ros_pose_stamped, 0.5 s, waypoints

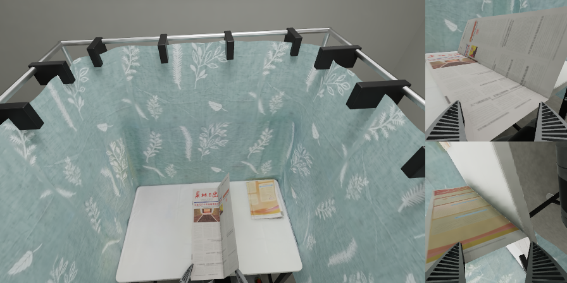R 228 -34 65, 85 48 -21, -42 39 -82, 104. L 264 113 16, 72 -64 -27, -65 -76 5, 119. Camera -44 45 1291, 70 -3 -71, -6 -100 -2
right_pose: {position: {x: 0.2279, y: -0.0345, z: 0.0648}, orientation: {x: -0.533, y: 0.568, z: -0.152, w: 0.608}}
right_gripper: {position: 0.1041}
left_pose: {position: {x: 0.2643, y: 0.1133, z: 0.0163}, orientation: {x: 0.752, y: -0.264, z: 0.560, w: 0.228}}
left_gripper: {position: 0.1187}

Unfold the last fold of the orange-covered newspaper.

right_pose: {position: {x: 0.2316, y: -0.0205, z: 0.0686}, orientation: {x: -0.530, y: 0.564, z: -0.142, w: 0.617}}
right_gripper: {position: 0.1048}
left_pose: {position: {x: 0.2619, y: 0.1132, z: 0.0098}, orientation: {x: 0.757, y: -0.265, z: 0.553, w: 0.228}}
left_gripper: {position: 0.1200}
